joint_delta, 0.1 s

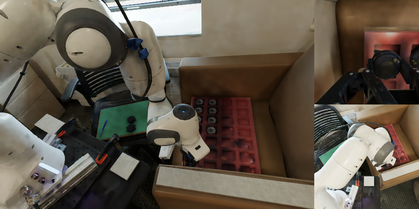R joints -41 69 0 -111 17 181 12, 351 -346 -237, 0 -1 -100, 95 32 0, 46. Camera 21 -546 545, 52 48 -71, 52 -83 -19

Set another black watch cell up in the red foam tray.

R502526501532499493503460
